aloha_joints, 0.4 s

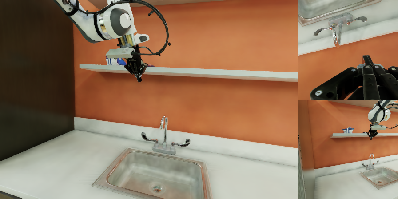R joints -25 -8 17 -121 -4 143 9, 623 -92 442, 46 -14 -88, 28 96 -1, 0. Camera -76 -352 454, 95 28 -15, 29 -96 5
[-0.444, -0.142, 0.304, -2.118, -0.064, 2.487, 0.154, 0.00]

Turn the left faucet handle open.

[-0.448, -0.079, 0.315, -2.203, -0.105, 2.660, 0.182, 0.00]
